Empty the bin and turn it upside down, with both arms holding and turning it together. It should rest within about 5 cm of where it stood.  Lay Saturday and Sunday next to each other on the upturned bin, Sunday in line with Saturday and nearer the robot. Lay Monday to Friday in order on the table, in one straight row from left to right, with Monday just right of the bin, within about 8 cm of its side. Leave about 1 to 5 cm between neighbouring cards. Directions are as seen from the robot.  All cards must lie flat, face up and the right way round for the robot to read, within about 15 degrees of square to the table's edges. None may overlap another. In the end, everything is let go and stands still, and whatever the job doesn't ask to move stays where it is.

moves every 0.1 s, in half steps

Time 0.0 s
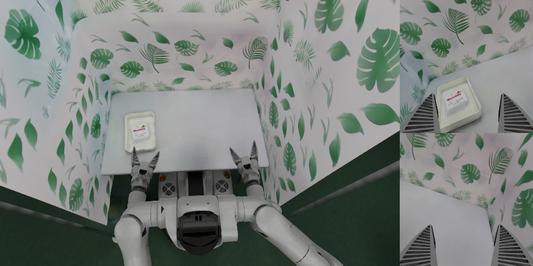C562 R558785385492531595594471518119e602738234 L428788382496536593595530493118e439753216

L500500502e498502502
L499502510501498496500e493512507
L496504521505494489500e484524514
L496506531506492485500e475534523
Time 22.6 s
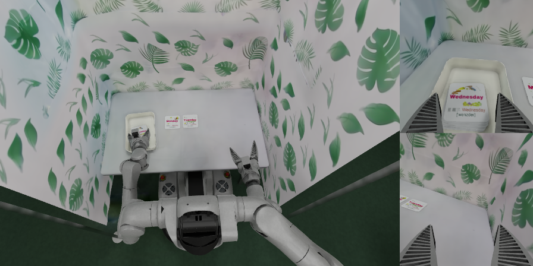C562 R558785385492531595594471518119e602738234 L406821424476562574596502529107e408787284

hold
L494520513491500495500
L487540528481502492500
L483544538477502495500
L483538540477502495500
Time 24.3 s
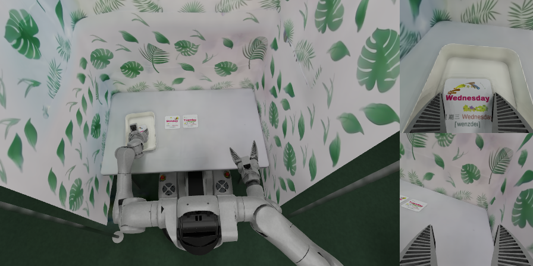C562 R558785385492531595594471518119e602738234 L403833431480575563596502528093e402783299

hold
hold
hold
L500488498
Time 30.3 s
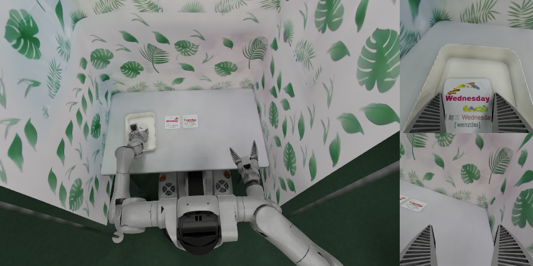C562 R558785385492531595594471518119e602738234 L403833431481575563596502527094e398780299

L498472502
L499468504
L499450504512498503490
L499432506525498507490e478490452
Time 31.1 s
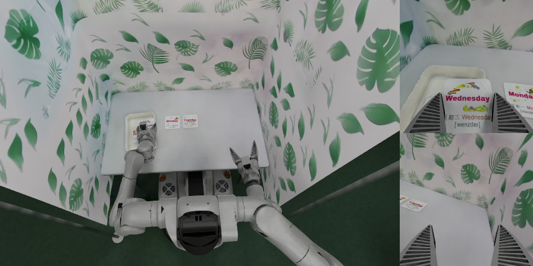C562 R558785385492531595594471518119e602738234 L421818435482563576598502521093e401782297

L638490537504514500500e563528555
L634490538502514500500e574526557
L642496537500514498500
L644500539502510498500
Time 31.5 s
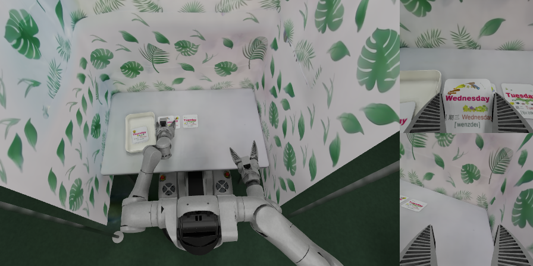C562 R558785385492531595594471518119e602738234 L450819441490563577599502511093e415786308

L638502539502506500500
L636504540e601508550
L636506540502502498500e610504545
L653510534501504494500
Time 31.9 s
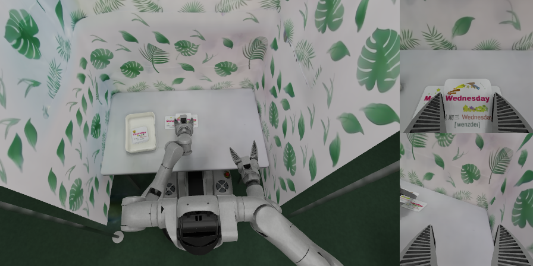C562 R558785385492531595594471518119e602738234 L477822448492562578600503509093e433787318

L650510536
L642510537502502498500
L633514536498502498500e601462548
L627518537494502499500e601450552
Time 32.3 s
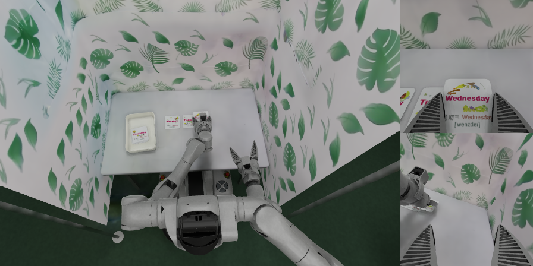C562 R558785385492531595594471518119e602738234 L501826454492563578600503507093e449783327

L589534519483502496500
L538542511480502498500
L507532507486500500500
L504514503
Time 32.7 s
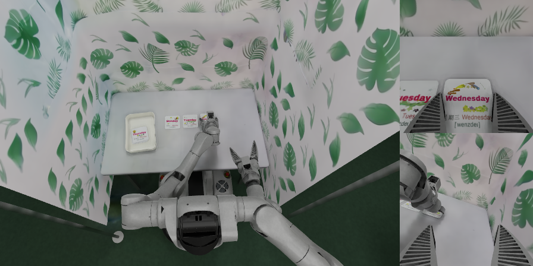C562 R558785385492531595594471518119e602738234 L512834456494571570600503506093e458775335

L500504504
hold
hold
hold
hold
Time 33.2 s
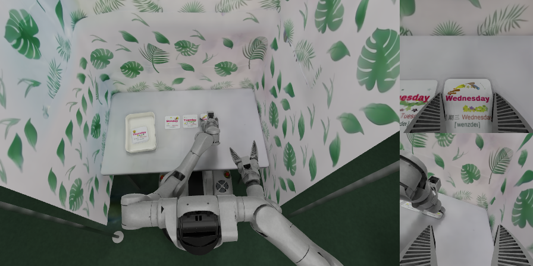C562 R558785385492531595594471518119e602738234 L512834456494571570600502506093e458775335

hold
hold
hold
hold
L500500500500500500514
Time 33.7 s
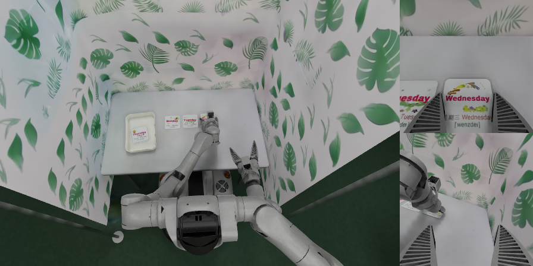C562 R558785385492531595594471518119e602738234 L512834456494571570600502506094e458775335

L500500500500500500510
L492472497512500501506
L481442494522500501500
L432452474518500502500
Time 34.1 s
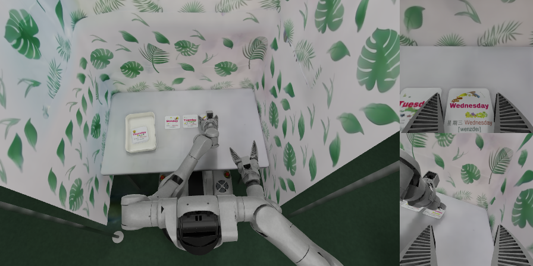C562 R558785385492531595594471518119e602738234 L509826456495564576600501506102e454779330

L384470462510498501500
L357492453
L357498451500498502500
L357500449499496504500e442534421
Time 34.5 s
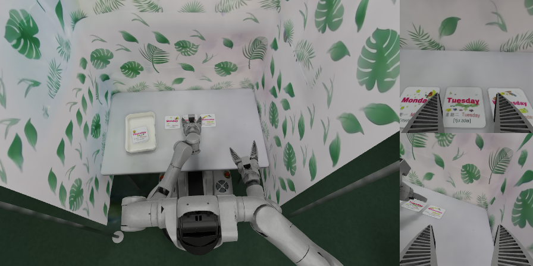C562 R558785385492531595594471518119e602738234 L482822449493561579600501509102e439788317

L361498449e446526422
L366500446498498500500
L363500448
L361502449498494502505
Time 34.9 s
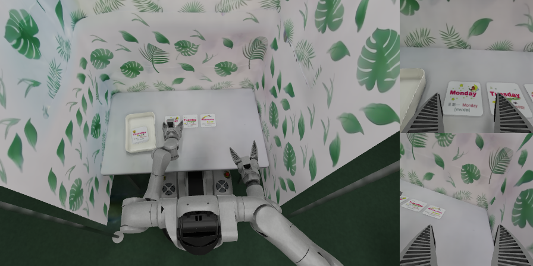C562 R558785385492531595594471518119e602738234 L453820440491561578599500512102e426791303

L361504449499490504505
L367506450498488502500
L365508450498486502500
L369508450498486502500
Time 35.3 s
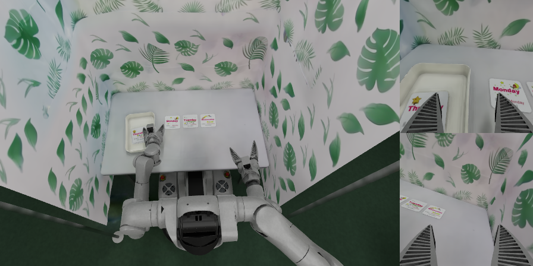C562 R558785385492531595594471518119e602738234 L424819431482561577598501521105e416790291

L371508449498486500500e438478441
L400508460498490500500e444476454
L418504472499492504500
L464504484
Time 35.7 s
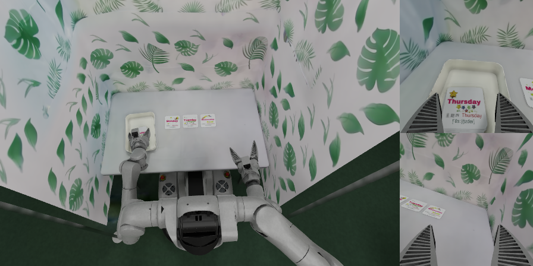C562 R558785385492531595594471518119e602738234 L406820425477562575596501528105e408787283

L491504493
L502502498
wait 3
L497524508490500497500
L492544519479502495500
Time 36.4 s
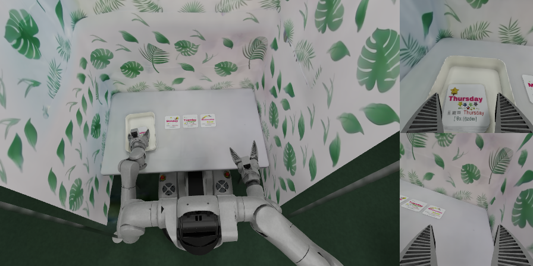C562 R558785385492531595594471518119e602738234 L405824425479566572596501527105e408787285

L485546526475502495500
L485540528477500495500e486486584
L492528519487500496500e475482545
L489518509
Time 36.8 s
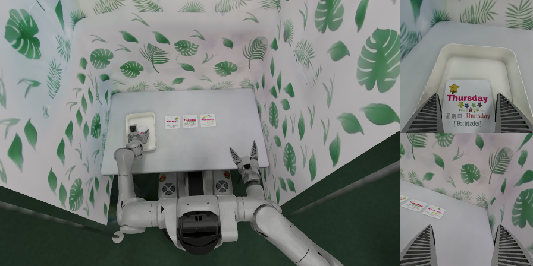C562 R558785385492531595594471518119e602738234 L403831429482575564596501527105e406785297

L496516502
L500516500
L500510498500500502495e479488495
L500506498500500502495e475486497
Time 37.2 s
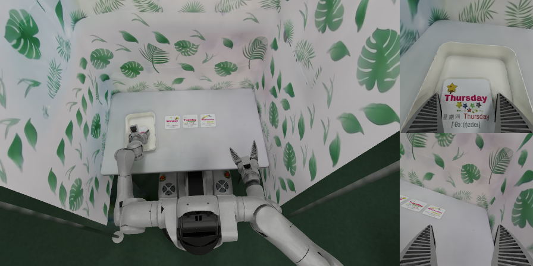C562 R558785385492531595594471518119e602738234 L404833429482575564597501526103e403784296

L492504497498498502482
L496504499498500502486
L500502500500500500493
L502502500500500500493
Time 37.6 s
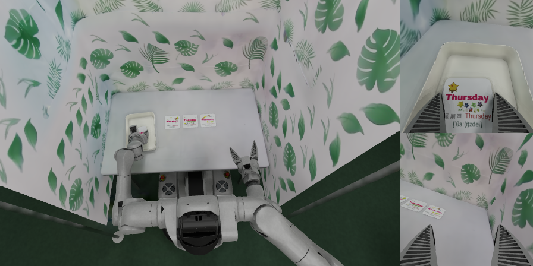C562 R558785385492531595594471518119e602738234 L403834429481575564596501527094e402783296

L500502500500500500494e492494501
L500502498498500500504e492494501
L498502498498500500490
hold
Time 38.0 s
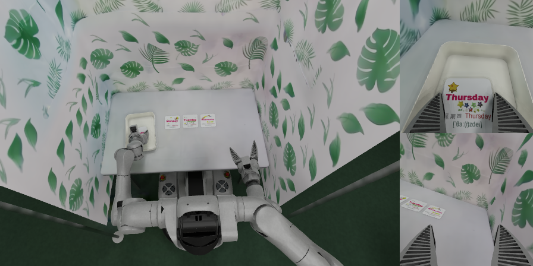C562 R558785385492531595594471518119e602738234 L403834429481575564596501527093e401782296

L500502498500500500504
hold
L500492500
L502482500
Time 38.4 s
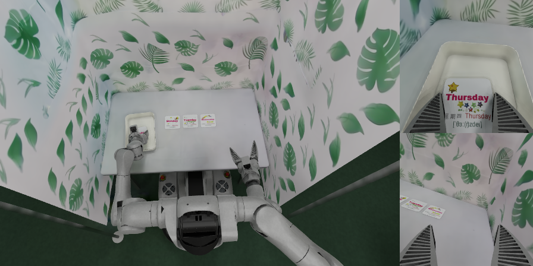C562 R558785385492531595594471518119e602738234 L403833429481575563596502526093e401782296

L500474500
L500470504
L501456506510500503500e478488487
L501444506519500504500e470484465
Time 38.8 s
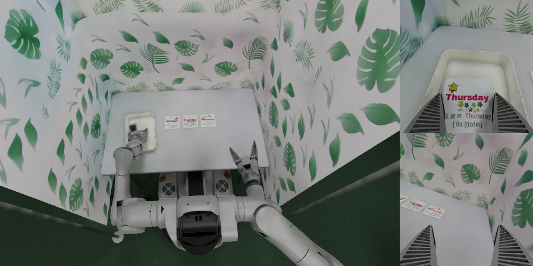C562 R558785385492531595594471518119e602738234 L403826429481572566596502526093e400782296

L517440506523502507500
L540436511527504507500
L588460525516510502500
L617488534506512499500
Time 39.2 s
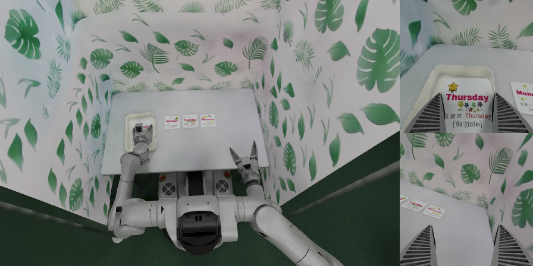C562 R558785385492531595594471518119e602738234 L415818432482563576598502522093e400782293

L624492545502512500500
L623490547502512498500
L623488549504512498500e560518563
L623490547504512500500e568516560
